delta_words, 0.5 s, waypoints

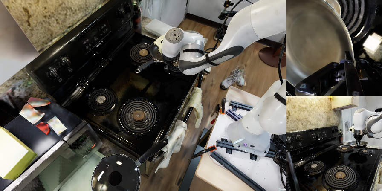R 137 745 695, 4 91 42, -8 42 -90, 6. Camera 882, 0 85 53, 100 0 0

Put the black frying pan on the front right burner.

R right 79 down 12 near 24 cw 3 close 5
